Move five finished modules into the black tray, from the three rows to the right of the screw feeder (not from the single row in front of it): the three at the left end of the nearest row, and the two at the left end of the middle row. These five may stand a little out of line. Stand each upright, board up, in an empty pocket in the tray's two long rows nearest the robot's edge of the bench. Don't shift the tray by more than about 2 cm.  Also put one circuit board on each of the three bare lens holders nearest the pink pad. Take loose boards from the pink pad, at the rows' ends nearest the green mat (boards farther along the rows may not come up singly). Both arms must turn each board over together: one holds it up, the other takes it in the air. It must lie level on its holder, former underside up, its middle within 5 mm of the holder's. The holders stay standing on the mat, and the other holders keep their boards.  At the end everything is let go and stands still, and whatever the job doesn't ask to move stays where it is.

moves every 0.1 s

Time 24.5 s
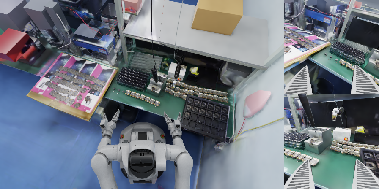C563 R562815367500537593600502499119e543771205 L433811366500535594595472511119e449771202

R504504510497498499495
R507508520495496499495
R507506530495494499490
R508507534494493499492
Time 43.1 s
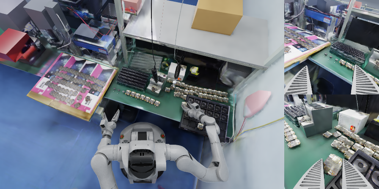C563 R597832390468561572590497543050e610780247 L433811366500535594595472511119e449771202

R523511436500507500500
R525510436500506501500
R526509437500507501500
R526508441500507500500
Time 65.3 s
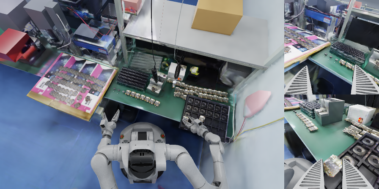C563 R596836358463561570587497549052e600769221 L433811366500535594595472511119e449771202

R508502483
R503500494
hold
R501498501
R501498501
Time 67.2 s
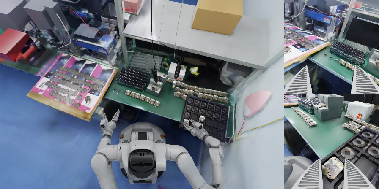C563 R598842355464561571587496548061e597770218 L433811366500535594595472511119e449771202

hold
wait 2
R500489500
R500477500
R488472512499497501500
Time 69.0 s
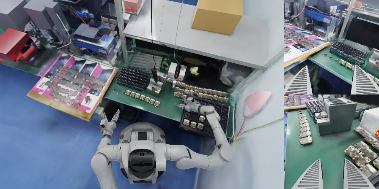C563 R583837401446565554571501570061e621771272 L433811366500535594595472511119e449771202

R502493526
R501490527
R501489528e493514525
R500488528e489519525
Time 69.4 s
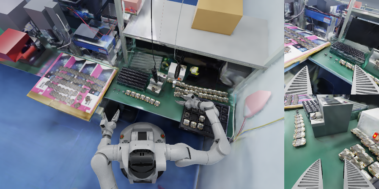C563 R584838410446565553570500571061e620772281 L433811366500535594595472511119e449771202

R499491528
R500493526
R502494526
R502498525e488513526
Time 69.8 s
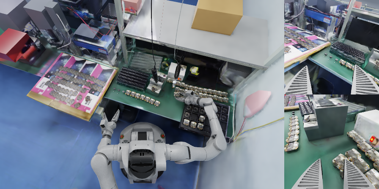C563 R584838420446565554571500571061e616777291 L433811366500535594595472511119e449771202

R501501525e486513526
R498506523
R499508523
R499502515
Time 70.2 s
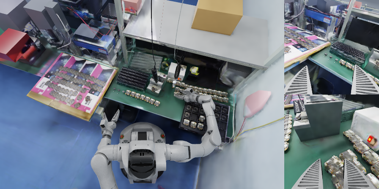C563 R585842428446565554571500570061e611782299 L433811366500535594595472511119e449771202

R498496507
R498497501
R498498500
R499498500
R499498501
hold
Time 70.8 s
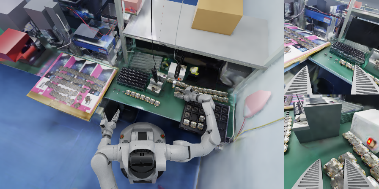C563 R584842429446564554571500571061e610782300 L433811366500535594595472511119e449771202

hold
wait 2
R500507500500499500495
R501513500500499500495
R500515499
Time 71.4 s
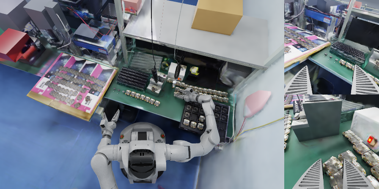C563 R585844429445564554570500571056e610783301 L433811366500535594595472511119e449771202

R499514499
R498514499
R499514500
R500508501
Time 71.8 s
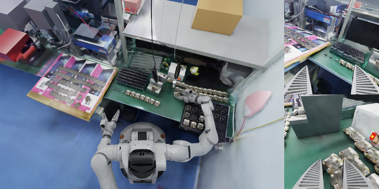C563 R584849429445564554570500571056e608785301 L433811366500535594595472511119e449771202

R500504500
R500504499499500500495
R500503499499500500495
R500503498500500500490
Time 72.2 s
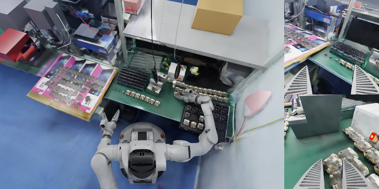C563 R584849429445563554570500571051e608785302 L433811366500535594595472511119e449771202

R499503497500500500490
R499503498499500500490
R500503498499500500495
R500503498499500500495
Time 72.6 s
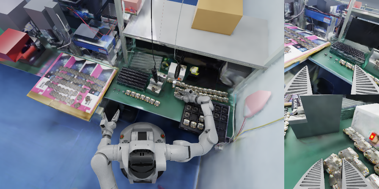C563 R584849429445563555570499571050e608785302 L433811366500535594595472511119e449772203

R499503498499500500495
R500503498499500500505
R500502498
R500502498
R499502498
R499503498
R500503498
R500502498
R500493498 L491502505498500501495
R500483498 L481505510495501501495
R505474495500501501500 L477502516495501501490e474542527
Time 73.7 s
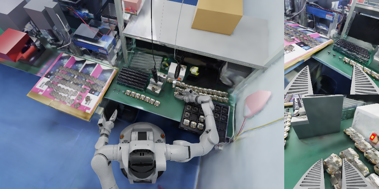C563 R584847428445565553570500571050e609784301 L428814367499539592596474512114e448777206

R509469492501502501500 L478499519495501501490e468544534
R517477483501504500500 L479500518495502502490
R522483477501505499500 L480499519496502501491
R522492472500505499500 L480500518496502501490
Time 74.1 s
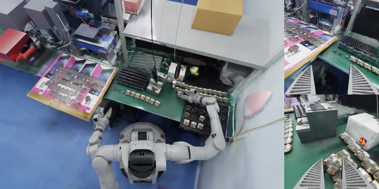C563 R592834422448562558574499567050e616778290 L417816373500548588596477513095e435795222

R520495471499504499500 L480501517496501501491e468526542
R518498469499504500500e504498467 L482501516496501501490e466515534
R517499468500504500500e500503466 L482502513496501502493
R514507464499504500500 L481502513496501502491
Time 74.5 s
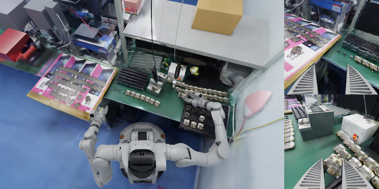C563 R600830412452562562578497563050e618776277 L409816378500553585597478513081e422800235

R513509463499504500500 L477504512495501502493e447486515
R516510459499505500500 L474506513494501503490e447482517
R518511454499505500500 L472505514494501503494
R521512444499506500500 L466505518493501503490
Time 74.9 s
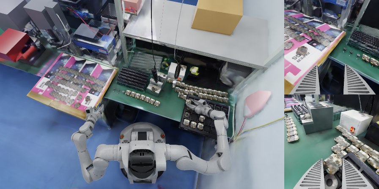C563 R608831396457562566582497557050e616778260 L399819383500560580597481514067e402794243

R523511438500507500500 L461507521491502503493e445468532
R523511437501507500500 L454509524488502504492e440455538
R522509440501507500500 L448509526487501505500
R518506454501505500500 L446507528488501505500
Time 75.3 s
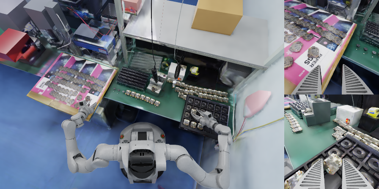C563 R617835373463561570587497549050e608778240 L382825391500573568598487514057e382778258

R513504466500504500500 L448506527488502504500e462436545
R508500484 L454504522490501504500e471436537
R503498496 L459500519492500505500
R501496502 L469500515494501504500
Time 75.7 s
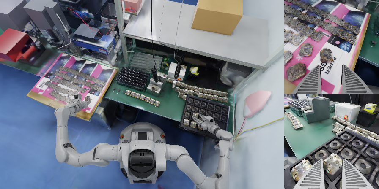C563 R619836366465561570588498547050e605778234 L367830398499583556599493513057e371757273

R502496502 L472496514496500503500
R502496502 L477497512496500502500e496457520
R502496502 L478496513497500502500e498456520
R501497501 L478495512497500503500
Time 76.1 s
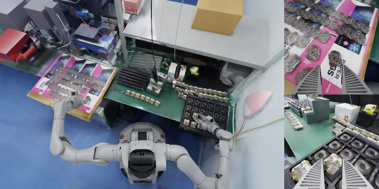C563 R620836367465561571588497547050e605778234 L359833401498587549599496512057e370743282

R501498501 L480495512497500502500
L481490516499500501500
L478485519500500502500e502496521
L480486519499500502500
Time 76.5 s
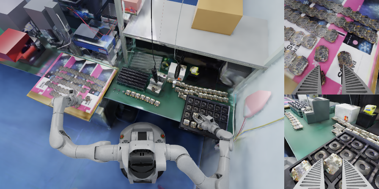C563 R620835367465561571588497547050e605778234 L351835403495590543599500512057e371738291

L487490518499500500500
L488490519500500500500
L487495516499500500500
L487499514
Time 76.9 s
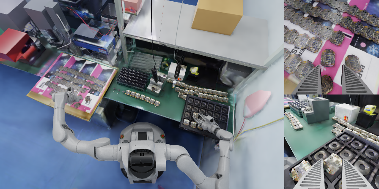C563 R620835367465561571588496547050e605778234 L345835407495592540599501511057e372739300

L487499515
L485503513
L486505512
L492501509
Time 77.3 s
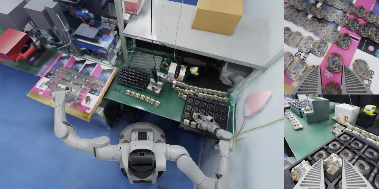C563 R620835367465561571588496547050e605778234 L340838410495591540599500511057e374739305

L498497506
L499498503
hold
hold
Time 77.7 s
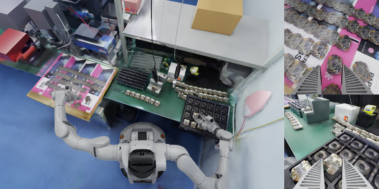C563 R620835367465561571588496547050e605778234 L340837412495591541599500512057e374739306

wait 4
R500507500
R500514501
R499517501
R499516502
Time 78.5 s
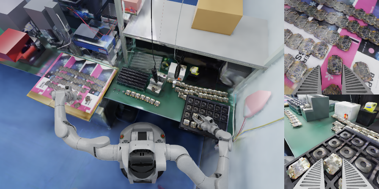C563 R620840367465561571588496547050e605779235 L339837412495591541599500512057e374739306

R498510501501500500514
R498503501501500500510
R498501500500500500506
R498501500
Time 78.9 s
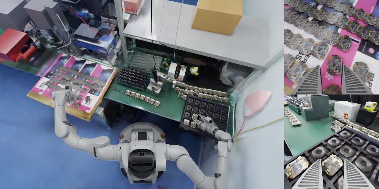C563 R620841367466561572588495546059e604780235 L339837412495591541599500512057e374739306

R498501500
R498502499
R498501499
hold
hold
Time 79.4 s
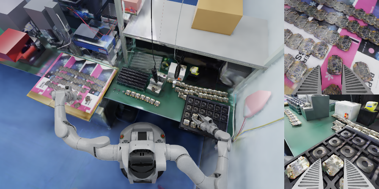C563 R620842367465561571588496547059e604780235 L339837412495591541599500512057e374739306

hold
L505502506499504500500
L510503513499507500500
L510503516502505500500
L505508510
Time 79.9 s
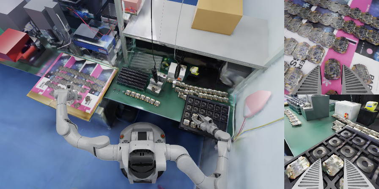C563 R620842367465561571588496547059e604780235 L341839415497591541600501505057e375739309

L502511501
L503507500
L502503500
L502502500
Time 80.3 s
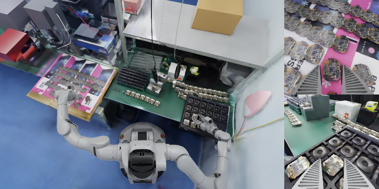C563 R620842367465561571588496547059e604780235 L342842415497591541600501505057e375740310

L502501500500500499495
L502501500500500499495
L502500500500500499490
L501500500500500500490
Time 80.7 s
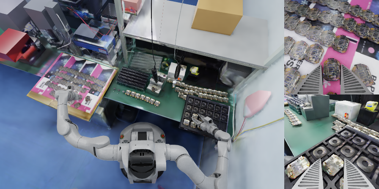C563 R620842367465561571588496547059e604780235 L342842415497591541600501505046e375740310

L501500500500500500490
L501500500500500500490
L501500500500500499490
L501500500500500500490
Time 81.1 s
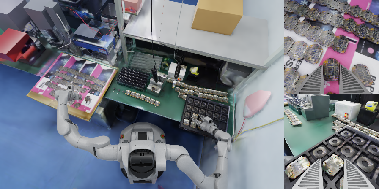C563 R620842367465561571588496547059e604780235 L342842415498591541600500505041e375740310

L499500500500500500495
L500500499499500500495
L499500499499500500495
L499500500500500500505
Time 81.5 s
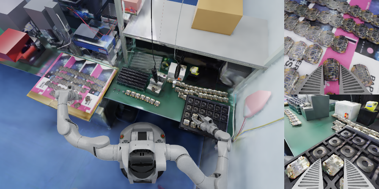C563 R620842367465561571588496547059e604780235 L342842415498591541600500505041e376740310

hold
hold
hold
R499488501 L499489500
R498476501 L499478500
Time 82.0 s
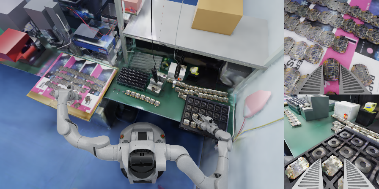C563 R621838367466561572589495546059e605779235 L342840415498591541600500505041e375739310

R473478507496499508500 L514473505500505500500
R449486512491498515500 L529475510500509500500
R437489518490498518500 L546482517501513500500
R432490521490498519500 L556490520501516500500
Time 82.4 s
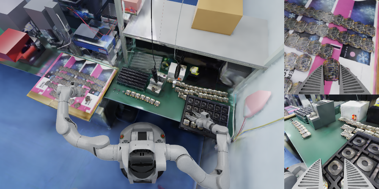C563 R601834371453561564587519546059e609778241 L355832420504591541600500491041e376737311

R432490522490498519500 L563495520500518500500
R433489523490498519500 L564493523500519500500
R434489524490498518500 L565491523501519500500
R436488524490498518500 L566489522502520500500
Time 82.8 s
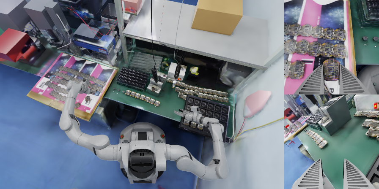C563 R573832378436556552577549542059e611783256 L380831427513592537594500465041e379737317

R437487525491498519500 L567491515501521500500
R437487526491499519500 L567490511501521499500
R438486527491499518495 L567489504502521499500
R437485527491499519495 L567490498502522500500
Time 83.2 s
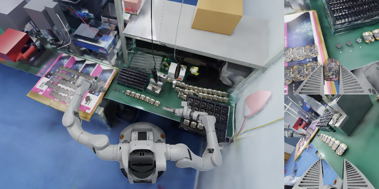C563 R547831385422545542560573533056e608790273 L406829429524591532580500440041e381736322

R437485527491499519490 L565493490501522500500
R436486527491499519491e482515540 L564492486500522499500
R436486527491499520490e480512537 L562493481500522500500
R441488530491500519494 L562492480501523500500
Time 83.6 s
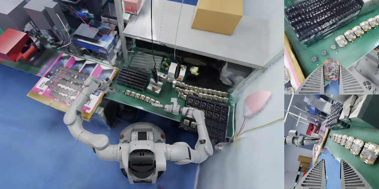C563 R523830391412532535540589521043e600797286 L428828424532592524561500421041e383736325

R438486529491500519491 L562492478501523500500
R434486526491500520493 L562492478501522500500
R436487524491500520492e464509532 L559492479501521500500
R439488523491499519495e465505532 L556493480501520499500
